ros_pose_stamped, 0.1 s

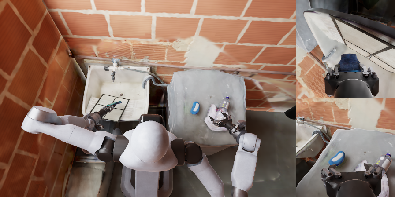R 296 -453 158, 77 30 -56, 36 -93 -1, 90. L 398 295 34, 77 -42 -47, 7 80 -60, 56. Camera -155 10 1220, 46 1 -89, 5 -100 1
right_pose: {position: {x: 0.2961, y: -0.4526, z: 0.1578}, orientation: {x: -0.869, y: -0.161, z: -0.459, w: 0.088}}
right_gripper: {position: 0.0898}
left_pose: {position: {x: 0.3978, y: 0.2949, z: 0.0339}, orientation: {x: -0.105, y: 0.852, z: -0.299, w: 0.418}}
left_gripper: {position: 0.0555}

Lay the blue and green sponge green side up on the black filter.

left_pose: {position: {x: 0.3902, y: 0.3004, z: 0.0245}, orientation: {x: 0.019, y: 0.859, z: -0.190, w: 0.475}}
left_gripper: {position: 0.0512}
